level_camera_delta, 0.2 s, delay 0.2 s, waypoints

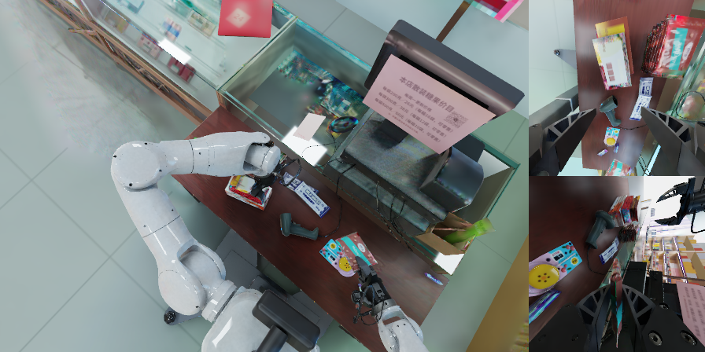R 326 1089 40, -29 43 85, -12 -90 41, 14. L 17 1037 286, 12 99 -10, 54 2 84, 82. Camera 1276, 0 95 30, 100 0 0

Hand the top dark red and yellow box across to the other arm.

R554518456497516499486 L467505518504492506501
